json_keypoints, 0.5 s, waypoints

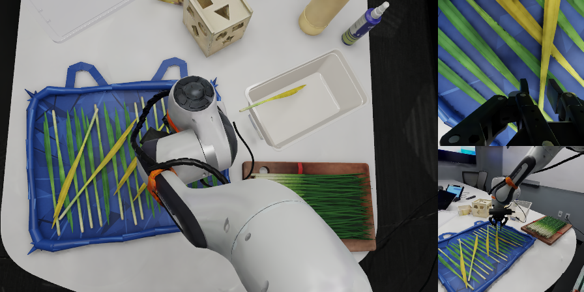R 598 170 43, -3 1 -100, 60 80 -1, 27. Camera 435 198 853, 17 -15 -97, -1 -99 15
{"arm": {"points": [601.4, 168.8, 162.6, 583.6, 151.3, 42.9, 611.5, 188.9, 42.4]}}

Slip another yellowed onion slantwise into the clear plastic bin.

{"arm": {"points": [614.2, 173.8, 160.8, 600.0, 154.7, 40.9, 627.3, 192.0, 40.7]}}
